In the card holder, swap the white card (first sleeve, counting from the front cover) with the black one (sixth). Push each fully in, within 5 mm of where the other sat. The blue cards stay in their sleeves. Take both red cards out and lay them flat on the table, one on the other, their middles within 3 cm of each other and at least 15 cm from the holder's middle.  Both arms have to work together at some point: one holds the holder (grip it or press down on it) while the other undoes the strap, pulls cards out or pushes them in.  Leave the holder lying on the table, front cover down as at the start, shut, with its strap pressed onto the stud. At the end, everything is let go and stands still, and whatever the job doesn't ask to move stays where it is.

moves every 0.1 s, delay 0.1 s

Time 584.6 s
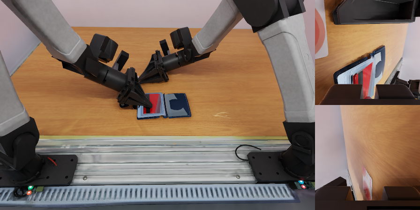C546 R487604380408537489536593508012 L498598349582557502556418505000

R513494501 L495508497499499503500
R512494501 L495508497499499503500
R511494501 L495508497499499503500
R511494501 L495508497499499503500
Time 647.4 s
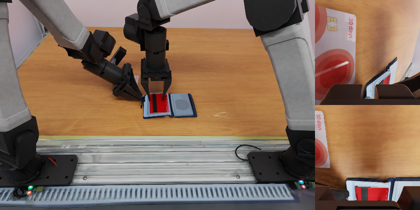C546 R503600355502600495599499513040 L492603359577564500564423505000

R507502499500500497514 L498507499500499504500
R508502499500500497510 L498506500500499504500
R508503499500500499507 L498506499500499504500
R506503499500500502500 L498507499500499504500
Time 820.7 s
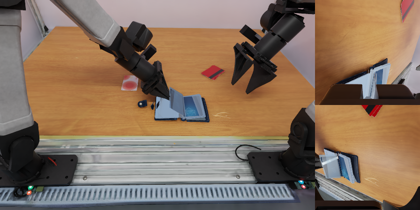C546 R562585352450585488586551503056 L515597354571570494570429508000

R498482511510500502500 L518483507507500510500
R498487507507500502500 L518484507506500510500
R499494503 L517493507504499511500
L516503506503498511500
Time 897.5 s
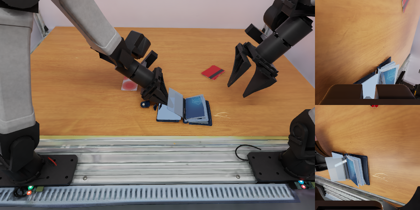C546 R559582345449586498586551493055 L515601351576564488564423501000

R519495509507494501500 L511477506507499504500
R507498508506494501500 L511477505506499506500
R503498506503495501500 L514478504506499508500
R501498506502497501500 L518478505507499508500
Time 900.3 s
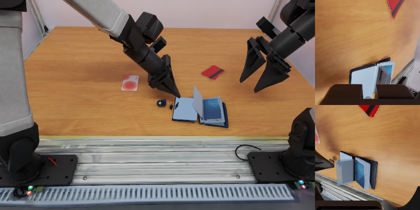C546 R565580347448585501585552501055 L519593354569572493572431500000

L478500494499504486500
L482499493499503490500
L485499493499503491510
L486500493500503492506
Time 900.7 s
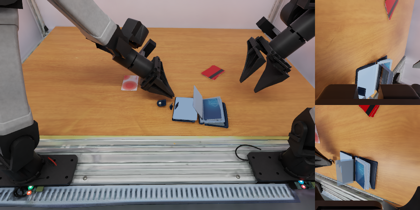C546 R565580347448585501585552501055 L514594355579561493561421499007

L485502494499502493500
L485504495499502494500
L486505495499502494500
L486507494498502494500
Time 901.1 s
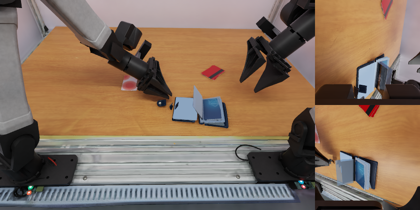C546 R565580347448585501585552501055 L512593355583555493555417498012

L485509493497502495500
L487508492497502497500
L490505493
L492503494
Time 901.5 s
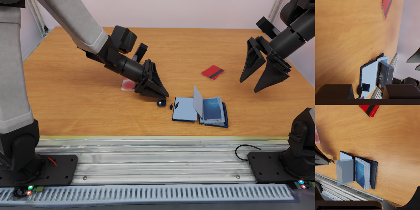C546 R565580347448585501585552501055 L510595355585552492552414499012

L492503495
L492504495
L492504496
L494503496
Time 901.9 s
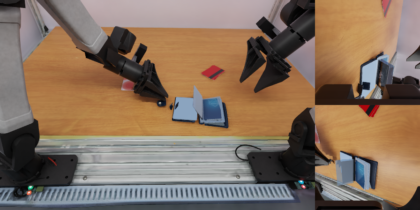C546 R565580347448585501585552501055 L509595354586551491551414499012

L497501498
hold
hold
hold
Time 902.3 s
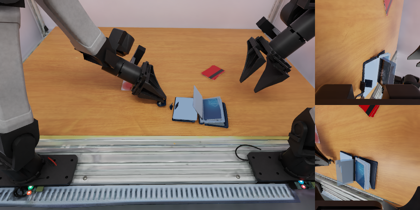C546 R565580347448585501585552501055 L508596353586551490551414499012

hold
L508492502501501505500
L515484503502503510500
L524474509505505513505
L532465516512507511505
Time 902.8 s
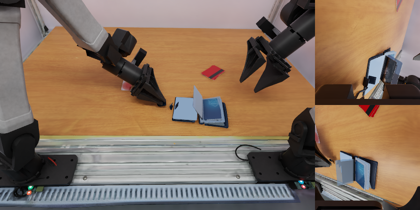C546 R565580347448585501585552501055 L508596351580557484559419505013

L532469516514505512500
L529477514513502513500
L527484511512500516500
L526488510510499517500
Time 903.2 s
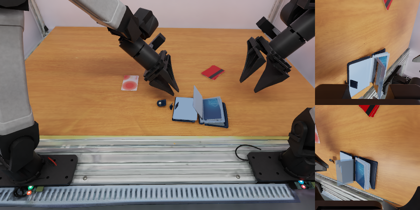C546 R565580347448585501585552501055 L517588353570569482569428496017

L519494510508499512500
L516499510507498512500
L514501507504497513500
L517498507505498512500
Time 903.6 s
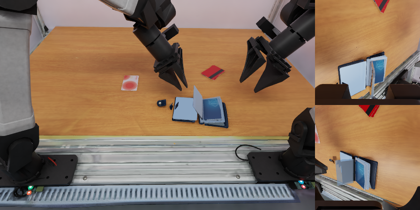C546 R565580347448585501585552501055 L522585354561577485577437491017

L516496506505498508500
L512499505504498505500
L509503504502497504500
L508505502501497503500
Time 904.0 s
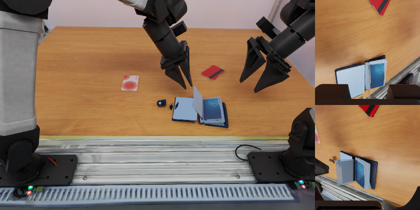C546 R565580347448585501585552501055 L525585355554583488582444488017

L510505501501498502500
L511505500
L511505501
L509503500
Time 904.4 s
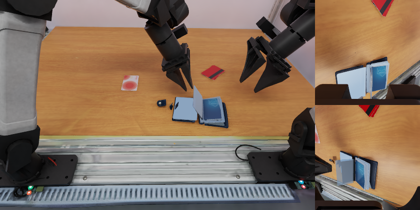C546 R565580347448585501585552501055 L526587356553584488583445489017

L507501500
L507500501
L507499501
L507499501
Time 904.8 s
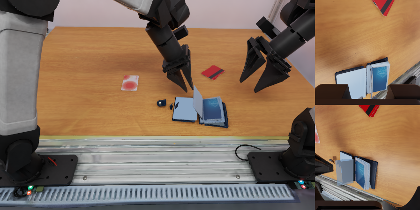C546 R565580347448585501585552501055 L527588355553584488583446489017

L506498501
L504498502
L502498502
L501499502
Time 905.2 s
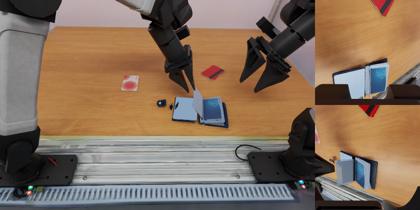C546 R565580347448585501585552501055 L528588355552584489584447490017

hold
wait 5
L503503499
L505505499
L506507498
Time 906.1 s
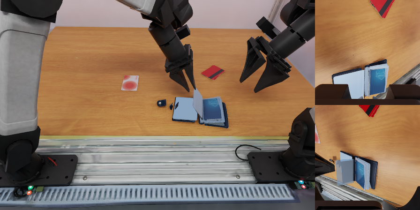C546 R565580347448585501585552501055 L529588356553584490584446490017

L506507498
L506506498
L506506499
L505504499
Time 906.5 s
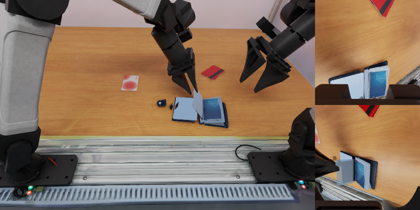C546 R565580347448585501585552501055 L531591355553584489584446489017

L503502499500500500495
L501500500500500500495
hold
hold
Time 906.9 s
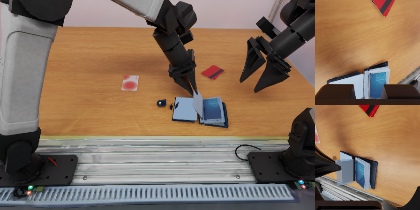C546 R565580347448585501585552501055 L531591355552584489584447489011

hold
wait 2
L501500500500500500496
hold
hold
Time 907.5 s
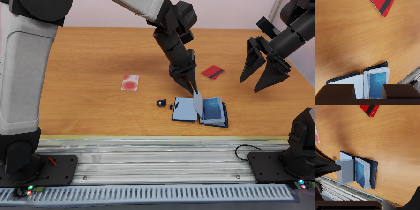C546 R565580347448585501585552501055 L531591355553584489584446489007

hold
hold
hold
hold
L500500500500500500495
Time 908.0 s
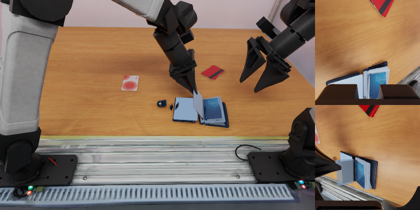C546 R565580347448585501585552501055 L532591355553584489584446489006

L500500500500500500495
L499500500
L500500499
hold
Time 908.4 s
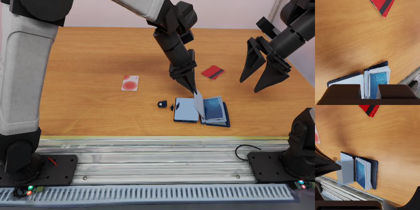C546 R565580347448585501585552501055 L532591355552584489584447489002

L500500499500500500505
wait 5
L497499500499500498500
L495499500499500497500
L492499499498500496500
L488498497497500496500
L487496497497500495500
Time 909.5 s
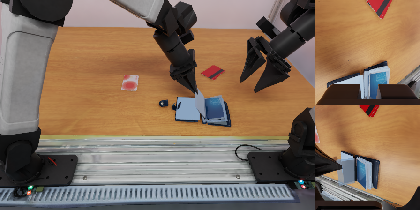C546 R565580347448585501585552501055 L532592356555583490582444489002

L485495497497500495500
L486495497498500497500
L488495496
L491495496
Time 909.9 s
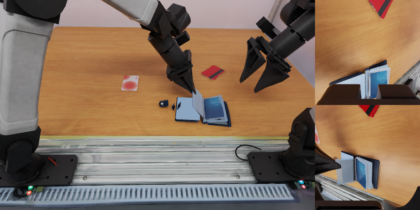C546 R565580347448585501585552501055 L531592356559580489579440490002

L492495496
L492495496
L492495496
L494495498
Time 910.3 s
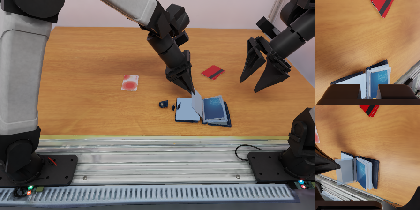C546 R565580347448585501585552501055 L530592355559580489580440491002

L496494499
L498494500
L499495501
L500496501
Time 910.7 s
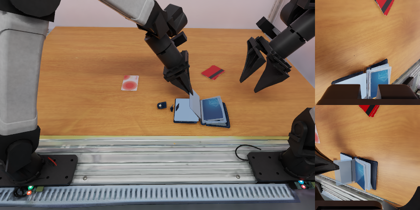C546 R565580347448585501585552501055 L529591355559580488580440491002

L500498501
hold
hold
hold
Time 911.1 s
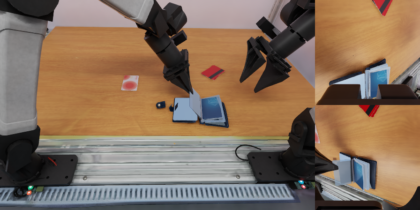C546 R565580347448585501585552501055 L529591355559580488579440490002

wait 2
L495500503499499497500
L489502505499498494500
L484503507499497492500
L483503506498497491500
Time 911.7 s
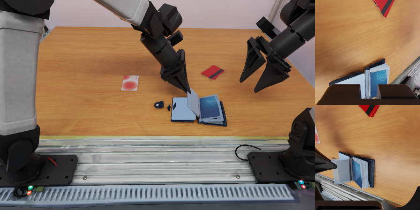C546 R565580347448585501585552501055 L526591356563577489577437492002

L483503503498498490500
L484503501498499490500
L483503500498499490500
L484503500498500489500
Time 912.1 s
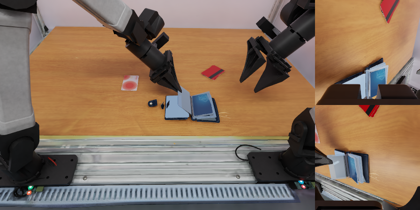C546 R565580347448585501585552501055 L520592358571570491570428495002

L489502499498500493500
L491502499498501493500
L492501499499501493500
L491501500499500493500
